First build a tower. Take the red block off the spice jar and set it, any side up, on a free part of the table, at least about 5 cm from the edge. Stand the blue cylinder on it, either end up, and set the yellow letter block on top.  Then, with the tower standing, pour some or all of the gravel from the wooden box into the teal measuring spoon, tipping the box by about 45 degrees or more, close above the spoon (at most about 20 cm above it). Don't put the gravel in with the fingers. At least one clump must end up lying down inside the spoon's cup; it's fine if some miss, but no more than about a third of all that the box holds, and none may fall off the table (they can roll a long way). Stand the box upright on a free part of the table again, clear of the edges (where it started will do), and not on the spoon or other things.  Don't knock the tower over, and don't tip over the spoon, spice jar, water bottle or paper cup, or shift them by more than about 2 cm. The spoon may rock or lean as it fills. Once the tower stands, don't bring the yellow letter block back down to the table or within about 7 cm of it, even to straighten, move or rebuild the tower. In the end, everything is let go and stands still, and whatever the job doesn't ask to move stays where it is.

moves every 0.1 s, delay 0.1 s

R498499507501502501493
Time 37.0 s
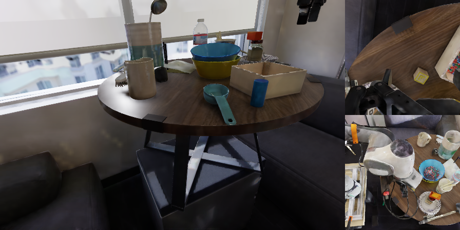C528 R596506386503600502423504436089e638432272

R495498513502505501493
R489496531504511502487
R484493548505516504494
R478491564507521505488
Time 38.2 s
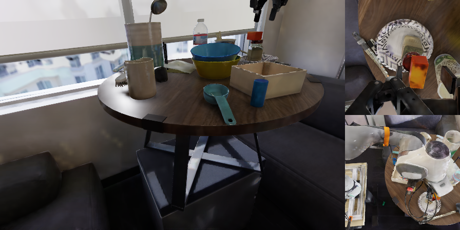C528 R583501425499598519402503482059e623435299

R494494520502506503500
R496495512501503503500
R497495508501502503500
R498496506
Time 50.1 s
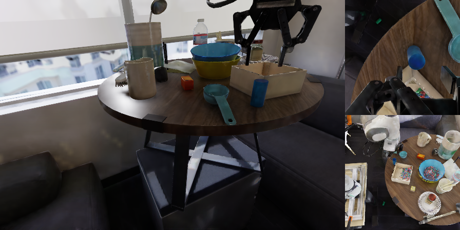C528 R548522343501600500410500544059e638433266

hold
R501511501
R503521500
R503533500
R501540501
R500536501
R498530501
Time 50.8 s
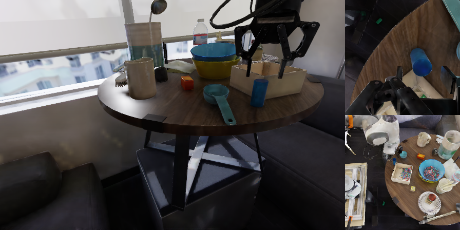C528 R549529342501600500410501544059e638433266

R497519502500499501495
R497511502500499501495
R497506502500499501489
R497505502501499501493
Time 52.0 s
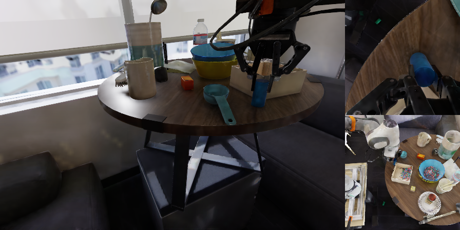C528 R549535342500600500410500544030e637433268

R488474504500498500490
R479461507500496500490
R464451511499494499490
R451448515498492498490
R441453521497490498490
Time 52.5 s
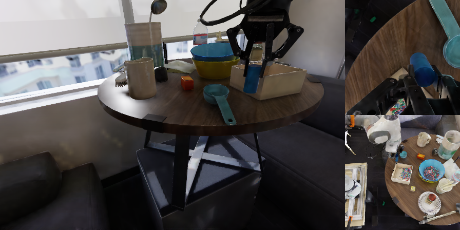C528 R541522345498600503409497541030e634433270

R436459527497490497490
R438475539497489496490
R441487550497489495490
R451502564498489495490
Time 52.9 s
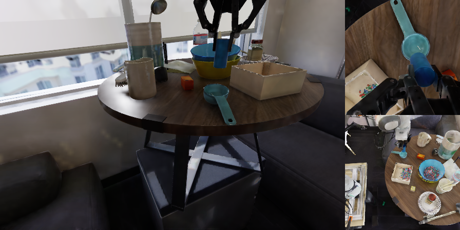C528 R525512352495600502406495534030e625432279

R460512574498489494490
R470520575499490494490
R477524572499491494490
R484526554500493495490
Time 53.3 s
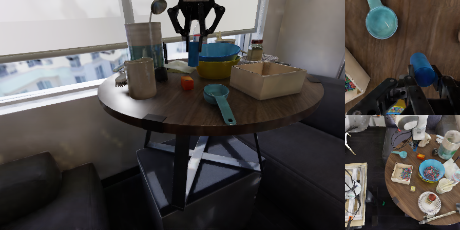C528 R512517373496600500403496524030e610437296

R490525538500495495490
R495520522501496495490
R498514514502497496490
R500507509503497497490
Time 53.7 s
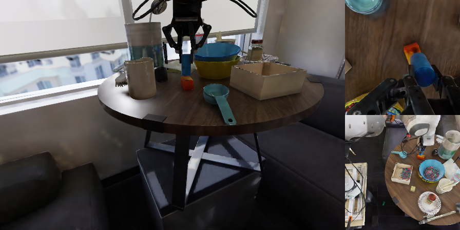C528 R509525380498600497402498521030e603441305

R501503508503498497490
R501501508504498497490
R502501508504498497490
R501501507503498497490
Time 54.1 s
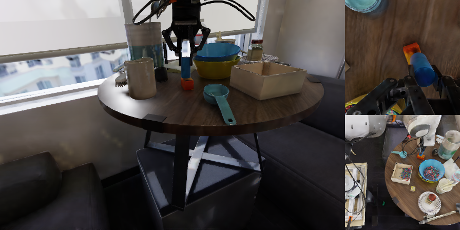C528 R509526380498600497402499521030e602441305

R501501507503498498490
R501501507503498498490
R501500507503498498490
R501500506503499498490
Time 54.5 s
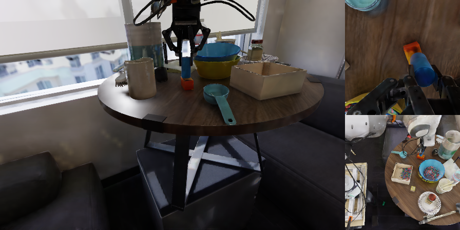C528 R509526381499600498402499520030e602442306

R500500504
R499500503
hold
hold
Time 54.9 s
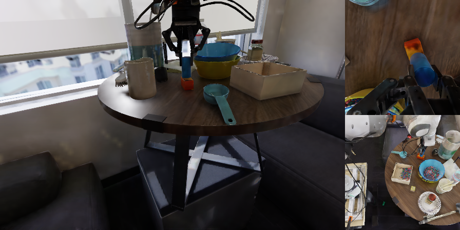C528 R509526382500600500402500519030e602442306

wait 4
R501503498
R502506497
R502506497
R503505497
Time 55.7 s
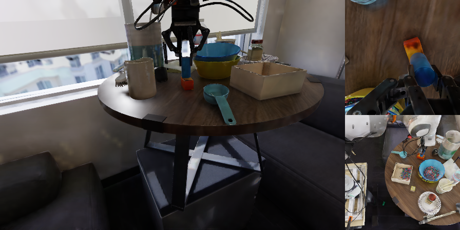C528 R509527382500600500402500519030e601442306

R503504497500500500522
R503503497500500500522
R503495497500500500523
R503488497500500500516
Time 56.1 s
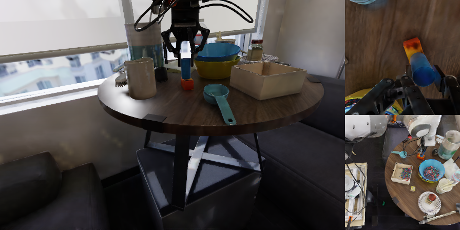C528 R509527382500600500402500519045e601442306

R506471498500499500515
R508454498500498500507
R526450500499495499506
R543452503499491499500
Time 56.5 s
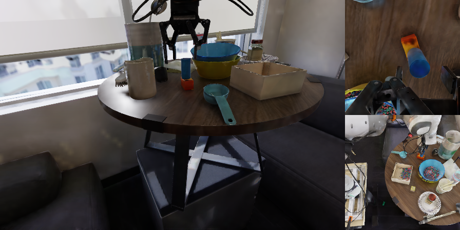C528 R509519384499600502402499518060e603441305

R565468508498489498500
R581482510497488499500
R591494509497488499500
R594500506496487500500
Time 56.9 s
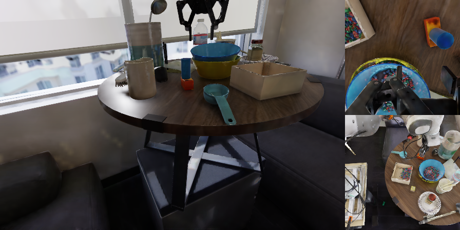C528 R525511390501600504400500509060e609438301

R592501503496487501500
R588501502496487502500
R582507501497487503500
R577513501498487504500
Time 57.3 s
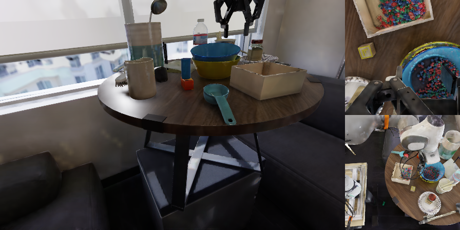C528 R553511397504600502400504498060e618435296

R565529500498487504500
R555541499498487504500
R538541496499489504500
R525536494499492504500
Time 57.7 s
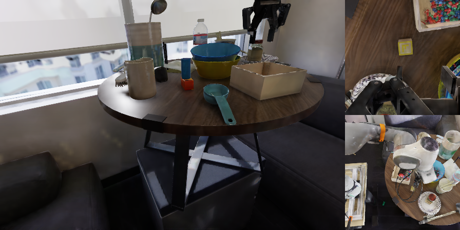C528 R574519401503600501401503486060e624433292

R512521491499495504500
R504509490499496504500
R500501491500498504500
R499498492500498504500
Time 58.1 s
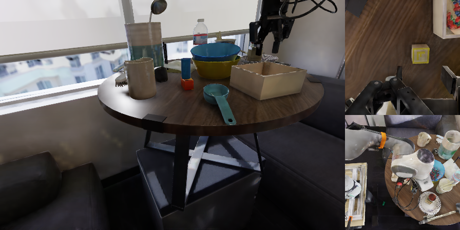C528 R579526401503600500402503481060e625433292

R499497492500499504500
R499498492500499504500
R500498493500499503500
R500499495
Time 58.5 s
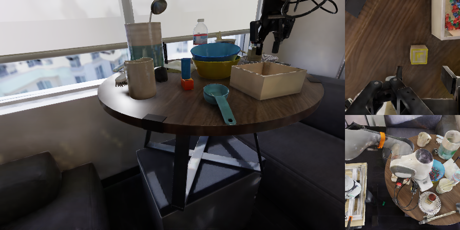C528 R579526400501600501402501480060e625433292

R500500497
R498501498
R498501500
hold
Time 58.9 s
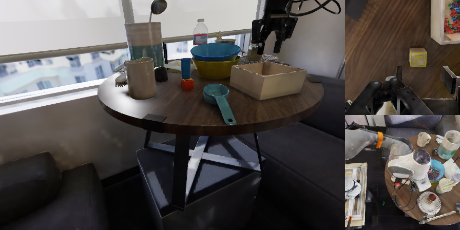C528 R579526398500600501402500480060e626433290

hold
R500500502
R500500502
hold
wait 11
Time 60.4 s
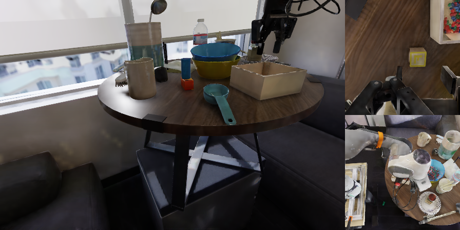C528 R579526398500600501402500480060e626433290

hold
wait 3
R500511500
R500522500
R500533500
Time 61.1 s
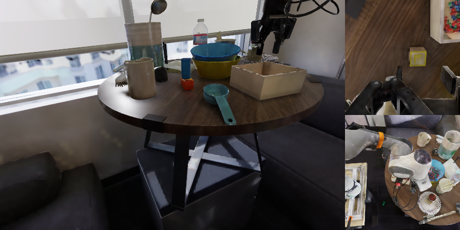C528 R579527399500600500402500480060e625433291

R500541500
R501537499
R501529498
R502517497500501501495
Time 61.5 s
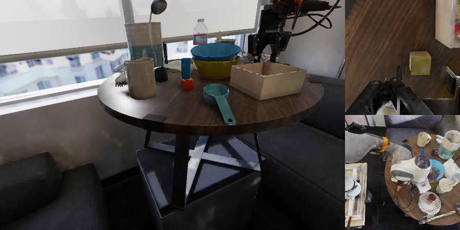C528 R579537400501600500402501479060e624434294

R502508497501501501495
R502503497501501501489
R502502497501501501493
R502502497501501501487
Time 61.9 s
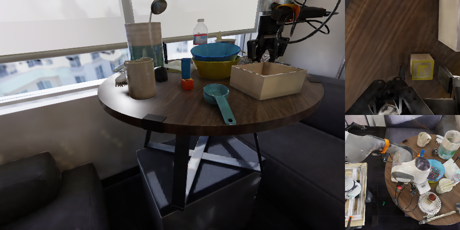C528 R579539400501600499402501479047e623434296

R502503497501501501494
R502502496501501501460
R501501496500501501460
R501499496500500501461
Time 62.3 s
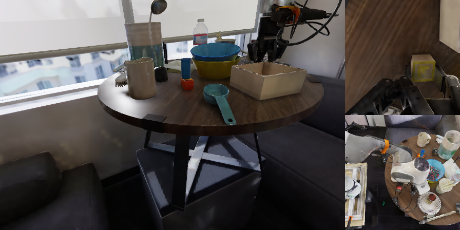C528 R579541400501600500402501480034e623434295

R501497497500500501470
R500491498500500500470
R499484499500500500470
R492466497
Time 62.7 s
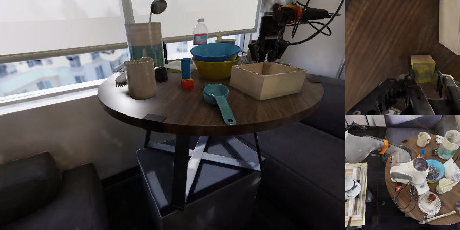C528 R579540399500600500402500481030e624434294

R486450495
R476432491
R467422489
R457425487
